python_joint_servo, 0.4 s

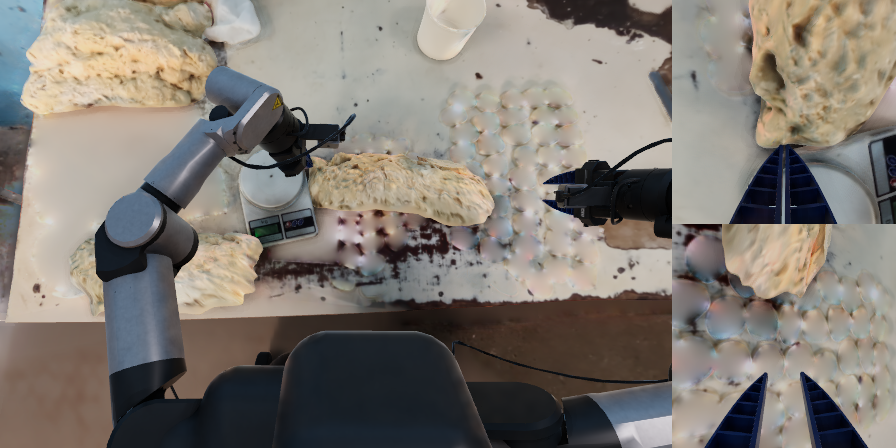R joints -30 -92 30 -73 59 -67 -22, 408 -454 100, 30 38 -88, 94 4 34, 32. L joints -84 35 -64 -50 -83 -79 -33, 489 63 50, -4 -31 -95, -100 -4 6, 2. Camera 152 6 906, 22 -1 -97, 0 -100 1
right.servo_j([-0.526, -1.612, 0.521, -1.279, 1.024, -1.164, -0.386])
right.gripper.move(0.032)
left.servo_j([-1.460, 0.616, -1.113, -0.871, -1.454, -1.384, -0.570])
left.gripper.move(0.002)

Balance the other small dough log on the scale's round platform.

right.servo_j([-0.512, -1.525, 0.475, -0.994, 1.033, -1.271, -0.588])
right.gripper.move(0.031)
left.servo_j([-1.442, 0.586, -1.123, -0.833, -1.462, -1.358, -0.546])
